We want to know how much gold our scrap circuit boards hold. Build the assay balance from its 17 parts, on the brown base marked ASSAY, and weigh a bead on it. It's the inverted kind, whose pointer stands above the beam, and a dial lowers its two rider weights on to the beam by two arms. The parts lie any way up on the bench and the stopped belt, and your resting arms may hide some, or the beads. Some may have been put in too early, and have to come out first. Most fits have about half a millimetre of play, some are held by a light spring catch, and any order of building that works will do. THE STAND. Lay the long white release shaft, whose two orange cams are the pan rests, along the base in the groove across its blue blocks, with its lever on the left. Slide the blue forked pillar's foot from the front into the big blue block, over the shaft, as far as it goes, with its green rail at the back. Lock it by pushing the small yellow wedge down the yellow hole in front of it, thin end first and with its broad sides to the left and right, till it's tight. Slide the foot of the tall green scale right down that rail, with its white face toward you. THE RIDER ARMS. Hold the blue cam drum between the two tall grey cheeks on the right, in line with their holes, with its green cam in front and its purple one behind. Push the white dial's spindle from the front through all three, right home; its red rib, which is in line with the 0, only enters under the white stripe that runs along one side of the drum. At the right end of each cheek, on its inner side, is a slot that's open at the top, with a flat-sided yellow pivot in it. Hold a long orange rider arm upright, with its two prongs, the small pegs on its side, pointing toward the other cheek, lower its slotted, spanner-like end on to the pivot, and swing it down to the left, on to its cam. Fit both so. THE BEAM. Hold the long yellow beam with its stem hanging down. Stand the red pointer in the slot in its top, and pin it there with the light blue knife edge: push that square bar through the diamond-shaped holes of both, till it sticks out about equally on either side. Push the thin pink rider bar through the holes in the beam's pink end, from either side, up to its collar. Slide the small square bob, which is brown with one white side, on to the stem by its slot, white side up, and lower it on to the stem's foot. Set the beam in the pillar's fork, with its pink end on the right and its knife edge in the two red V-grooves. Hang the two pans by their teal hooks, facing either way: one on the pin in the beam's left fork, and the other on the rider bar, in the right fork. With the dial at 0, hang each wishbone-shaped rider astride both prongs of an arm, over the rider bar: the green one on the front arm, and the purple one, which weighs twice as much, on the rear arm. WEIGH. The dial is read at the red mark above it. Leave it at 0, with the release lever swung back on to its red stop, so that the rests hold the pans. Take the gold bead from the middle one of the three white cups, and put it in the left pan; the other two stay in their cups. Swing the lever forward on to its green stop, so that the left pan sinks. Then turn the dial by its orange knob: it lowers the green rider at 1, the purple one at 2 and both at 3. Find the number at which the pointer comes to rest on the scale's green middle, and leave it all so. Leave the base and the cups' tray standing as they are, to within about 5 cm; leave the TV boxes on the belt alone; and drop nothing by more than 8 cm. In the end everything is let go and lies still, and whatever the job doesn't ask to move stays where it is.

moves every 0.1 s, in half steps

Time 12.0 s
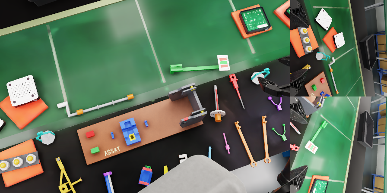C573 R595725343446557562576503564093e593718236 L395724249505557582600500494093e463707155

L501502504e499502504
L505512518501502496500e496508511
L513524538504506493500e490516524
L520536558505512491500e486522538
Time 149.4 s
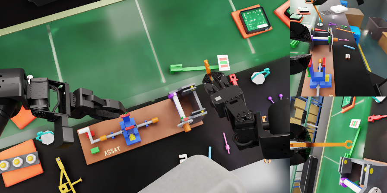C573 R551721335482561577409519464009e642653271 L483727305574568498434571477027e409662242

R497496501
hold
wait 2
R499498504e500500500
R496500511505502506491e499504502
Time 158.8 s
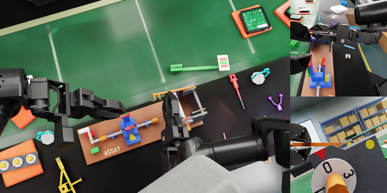C573 R521741327490511599462591486009e597705275 L483727305574568497434571477027e409662242

R498512499504500487492
R497512501506500487492e488522471
R497510501505502489492e489522469
R498508499503502490492
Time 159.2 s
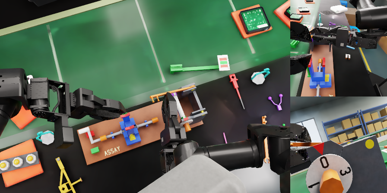C573 R520743327491508599469595489009e595708272 L483727305574568497434571477027e409662242

R498508499503500490492
R500506500502500494492
R500506500502500492492e496516472
R498508499503500490492e494520465
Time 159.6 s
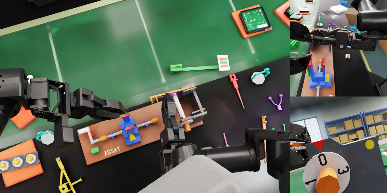C573 R519745327491507599475596491009e593710269 L483727305574568497434571477027e409662242

R501508498502502492492
R500508500502502492492
R500510500503502490492
R500510500503500490492e491512476
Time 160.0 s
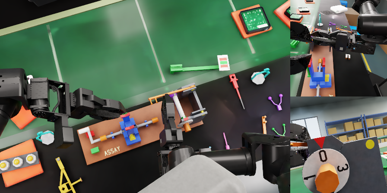C573 R519746327492506600481598493009e591712266 L483727305574568497434571477027e409662242

R500510500503500490492e493512475
R501508498503502490492
R500506500502500494492
hold
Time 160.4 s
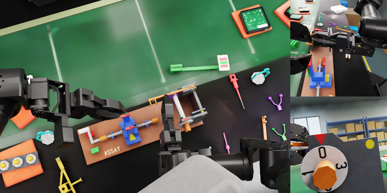C573 R519748327492504600487599495009e589713263 L483727305574568497434571477027e409662242

hold
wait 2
R501500503500500500517
R501500503500500500517
R501500503500500500514
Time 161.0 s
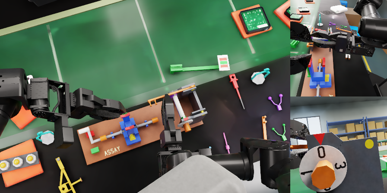C573 R519748327492504600487599495022e590713263 L483727305574568497434571477027e409662242

R499500502500500500506
hold
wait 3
R500500494
R501500490
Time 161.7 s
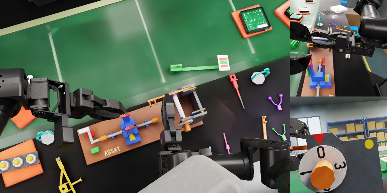C573 R519748327492504600487599495025e590713263 L483727305574568497434571477027e409662242

R500500487
R499498489e500508479
R499498489e501508477
R500500485
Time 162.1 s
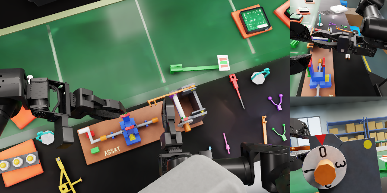C573 R519748324492504600487599495025e590714260 L483727305574568497434571477027e409662242

R499500489
R499498489
R501498490
R501498490
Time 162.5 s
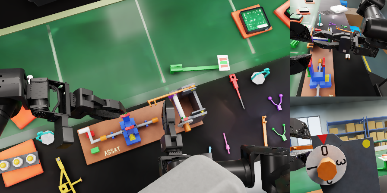C573 R519748323492504600487599495025e590715259 L483727305574568497434571477027e409662242

R501498490
R499498489
R498498493
R499496496
